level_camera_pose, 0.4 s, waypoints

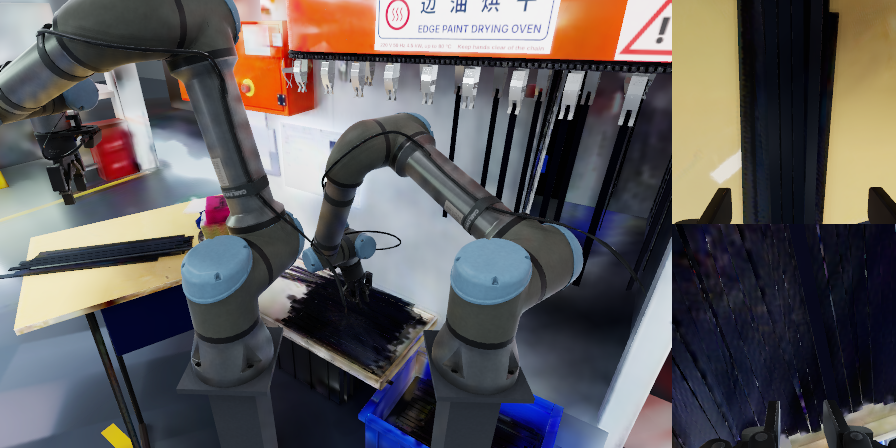R 72 910 1144, 27 96 -3, 77 -19 61, 32. L -666 397 934, 1 100 0, 23 -1 -97, 88. Camera 577, -1 46 89, 100 2 0
R518727536527596497577481561032 L333599483501600500523499403088

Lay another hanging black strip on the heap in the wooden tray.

R521703518526591532592467521032 L333599483501600499523499403088
